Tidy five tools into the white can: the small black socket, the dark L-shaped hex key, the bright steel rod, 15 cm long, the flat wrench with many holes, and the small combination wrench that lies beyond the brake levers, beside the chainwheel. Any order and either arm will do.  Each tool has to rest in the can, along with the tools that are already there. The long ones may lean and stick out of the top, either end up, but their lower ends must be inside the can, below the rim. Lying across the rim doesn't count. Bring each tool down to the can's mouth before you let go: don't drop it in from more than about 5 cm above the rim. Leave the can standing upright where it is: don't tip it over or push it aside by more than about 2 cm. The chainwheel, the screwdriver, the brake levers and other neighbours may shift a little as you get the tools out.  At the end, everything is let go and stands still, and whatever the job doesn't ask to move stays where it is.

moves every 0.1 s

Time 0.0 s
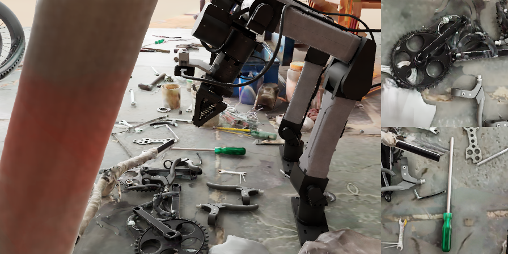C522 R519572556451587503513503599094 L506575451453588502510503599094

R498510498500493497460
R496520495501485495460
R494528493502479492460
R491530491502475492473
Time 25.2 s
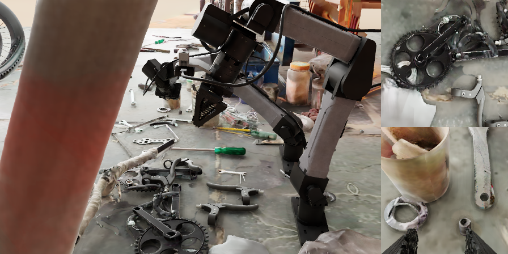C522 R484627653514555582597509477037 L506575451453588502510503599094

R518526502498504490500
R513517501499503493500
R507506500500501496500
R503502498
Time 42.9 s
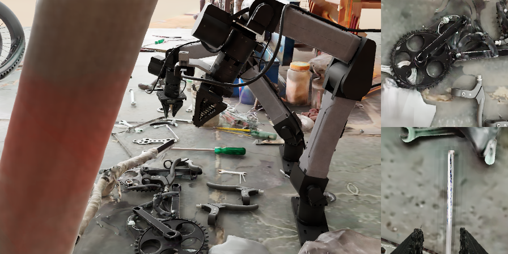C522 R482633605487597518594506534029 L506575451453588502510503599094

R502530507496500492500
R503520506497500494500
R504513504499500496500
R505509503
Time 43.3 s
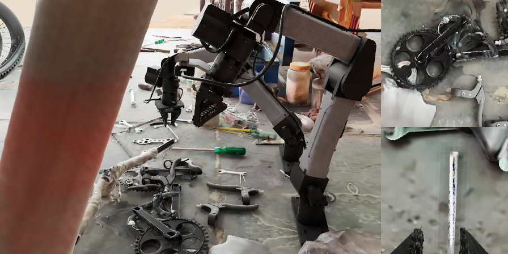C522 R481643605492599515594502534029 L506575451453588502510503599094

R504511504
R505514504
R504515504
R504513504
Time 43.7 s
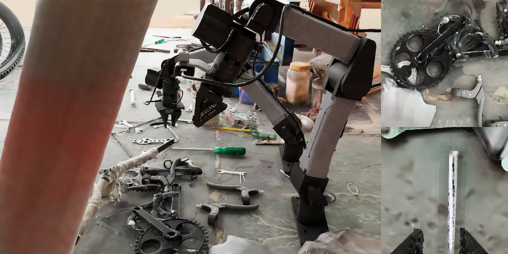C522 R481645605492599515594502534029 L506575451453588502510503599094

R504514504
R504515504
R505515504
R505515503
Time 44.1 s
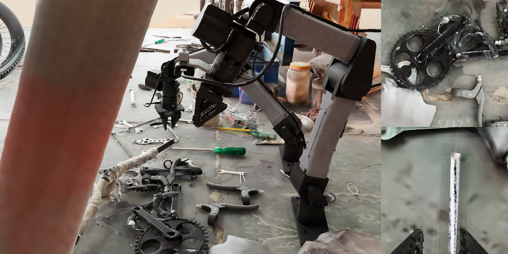C522 R481647605492599515594502534029 L506575451453588502510503599094

R505512503
R505510504
R505508503
R505508503
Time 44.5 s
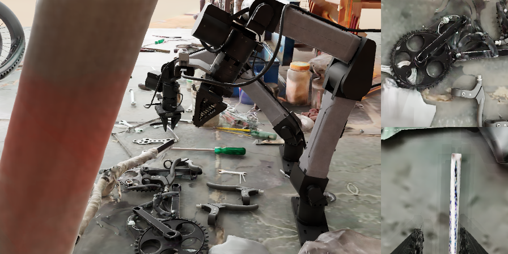C522 R481648605492598515594503534029 L506575451453588502510503599094

R505508503
R505507503
R505506503
R504504503
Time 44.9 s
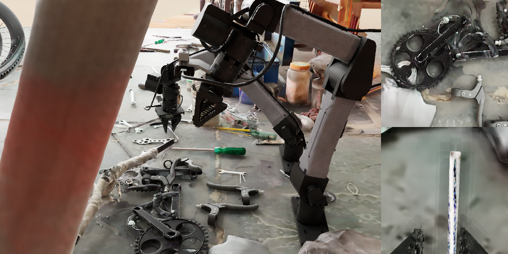C522 R481649605493599515594502534029 L506575451453588502510503599094

R504501503
R503500503
R502500502
hold
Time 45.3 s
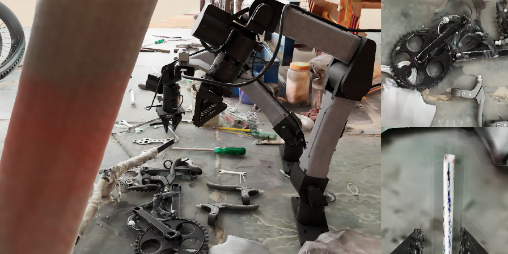C522 R482650606493599515594501534029 L506575451453588502510503599094

hold
hold
R500499501500500500471
R500498500500500500471
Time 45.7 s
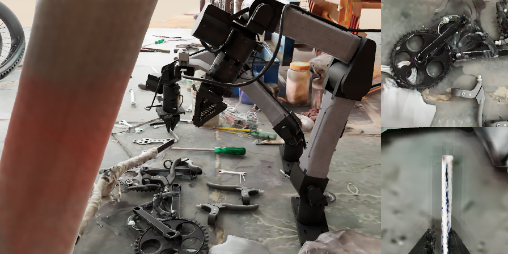C522 R482650606494599515594501534012 L506575451453588502510503599094

R500498500500500500488
R499498500
R499498500
R499498500
R499497500
R499498500
R499498500
R499498500
R499498500
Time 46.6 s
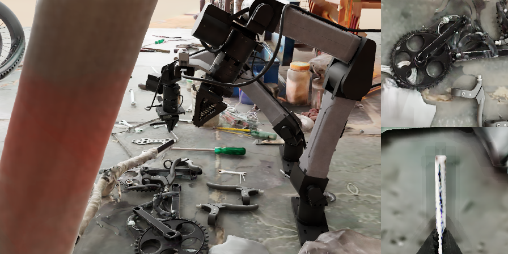C522 R482650606494599515594501534005 L506575451453588502510503599094

R500498500
R500498500
R500498500
R500498500
R501480500505500502496
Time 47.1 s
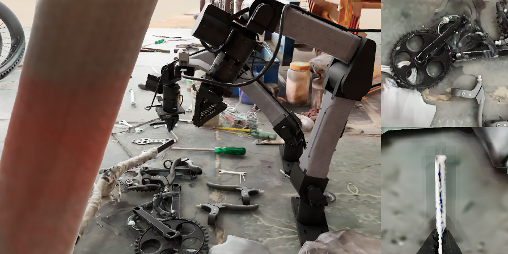C522 R482650606494599515594501534005 L506575451453588502510503599094

R502462501509499504496
R507440503515499507496
R509418506521499511496
R502426506518499511496
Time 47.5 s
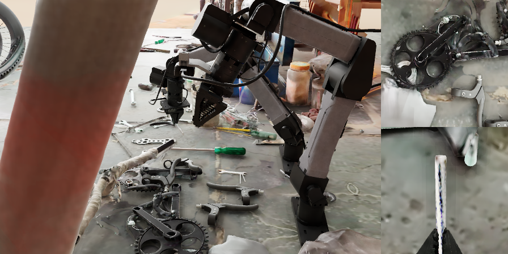C522 R487639607494597524594498534005 L506575451453588502510503599094

R501424510521498513496
R505430511522498512496
R515429512524497511496
R517418516526497513496
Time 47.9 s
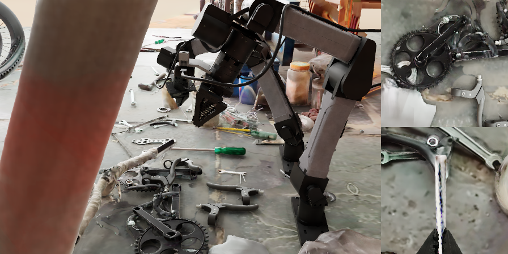C522 R492621610487591540594499535005 L506575451453588502510503599094

R518412521528497515496
R519412523528498516496
R522420526528499514496
R523425529527500513496
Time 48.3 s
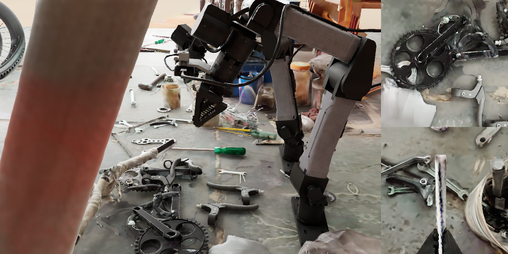C522 R498601614477579556593501538005 L506575451453588502510503599094

R521432529526499513496
R520435529525498513496
R520440530524498512496
R518442530524498513496
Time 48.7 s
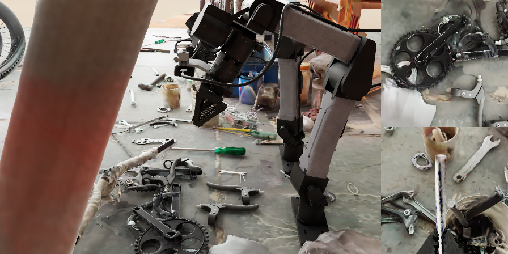C522 R506588622472567569593499538005 L506575451453588502510503599094

R517447530524497513496
R516451529523497513496
R512458526524495515496
R508464523525494516496
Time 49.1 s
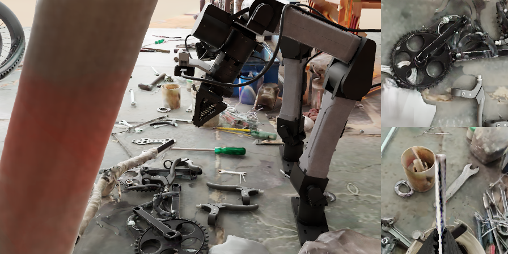C522 R515583633471553579593497536005 L506575451453588502510503599094

R501475514522494515496
R495479509520494514496
R490481503518494514496
R491483501515495513496
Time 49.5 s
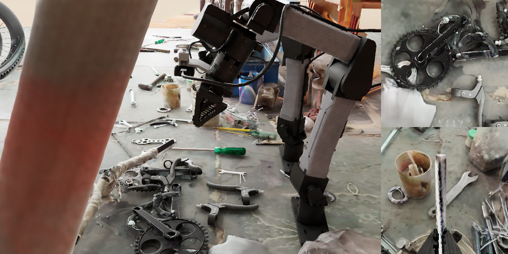C522 R516589636468547582592496538005 L506575451453588502510503599094

R493483500514496513496
R493484500513496512496
R493489500512496512496
R493492500511496511496
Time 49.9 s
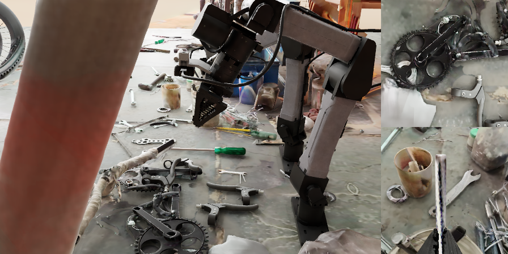C522 R516596636466544583592497539005 L506575451453588502510503599094

R493495501510497511496
R493497501510497510496
R492493502509497509496
R492495502508497509496
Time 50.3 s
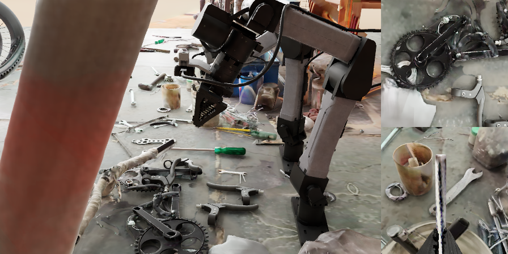C522 R516600636465541584592498539005 L506575451453588502510503599094

R492494502508497509496
R493496500508497508496
R493495500507497508496
R493492500507497508496
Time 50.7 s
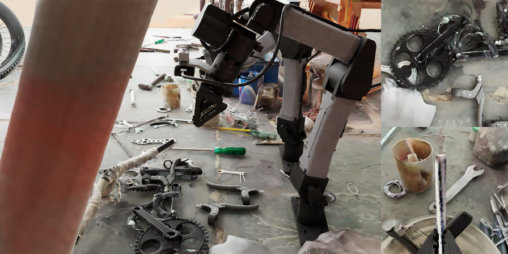C522 R516604636465541584592498539005 L506575451453588502510503599094

R493491501507497508496
R493492500507497508496
R493494500506497507496
R493494500506497507496
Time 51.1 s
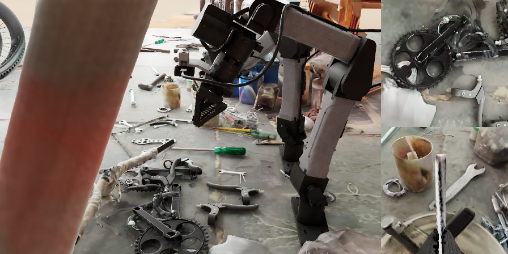C522 R516607636465540585592498539005 L506575451453588502510503599094

R493490500506497507496
R494488499507497508496
R494486499507497508496
R494486499506497507496
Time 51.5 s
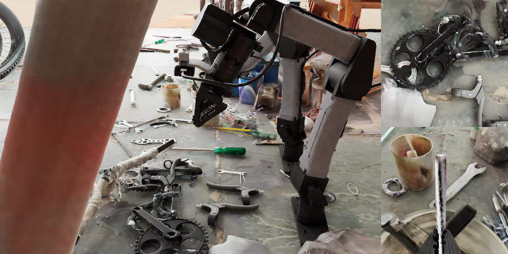C522 R516608636465540585592498539005 L506575451453588502510503599094

R494485499506497507496
R494485499506497507496
R494485499506497507496
R495484500505498506496
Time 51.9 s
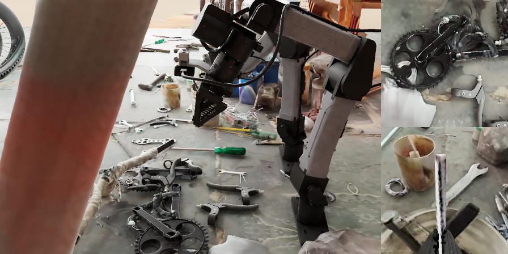C522 R516608636463538585591500540005 L506575451453588502510503599094

R495483501505499505496
R497485501504499504496
R498489501503500503496
R499491500
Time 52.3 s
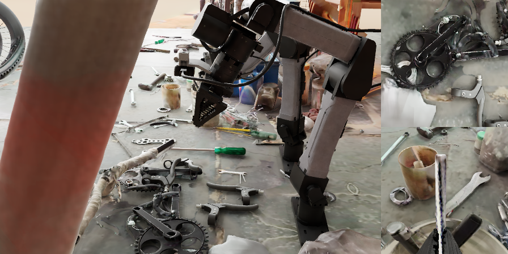C522 R515605636461534586591501541005 L506575451453588502510503599094

R500494499
R501495499
R501497499
hold
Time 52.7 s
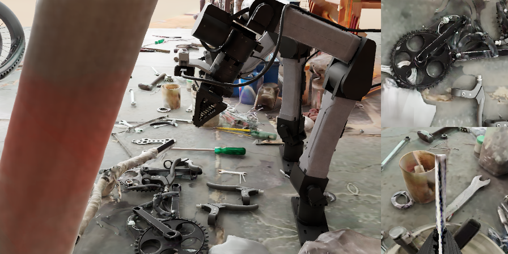C522 R515604636461533586591502541005 L506575451453588502510503599094

hold
hold
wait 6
R500501500500500500540
R500502500500500499540
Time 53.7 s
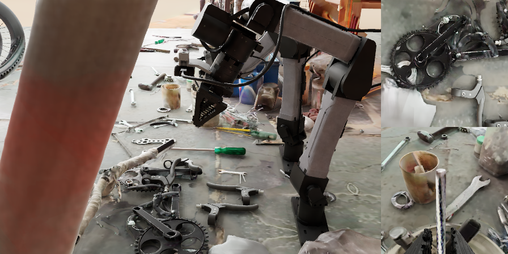C522 R515604636461532586591502541030 L506575451453588502510503599094

R500502500500500499529
hold
hold
hold
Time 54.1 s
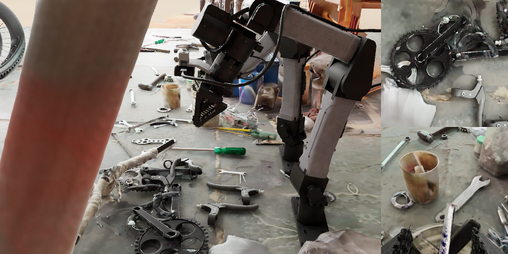C522 R515604636461532586591502541045 L506575451453588502510503599094

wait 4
R499488493495495497500
R497474485491490495500
R489468475488486492500
R481463470488483492500
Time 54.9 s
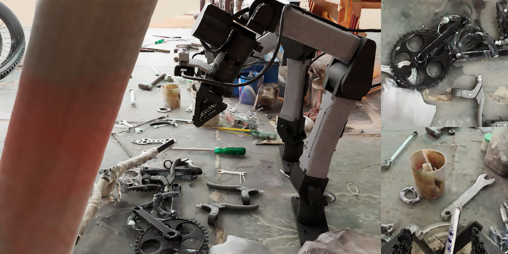C522 R514596633456538582588501547045 L506575451453588502510503599094

R476482464487482488500
R472502459484481484500
R469514456484481483500
R469514458485482483500
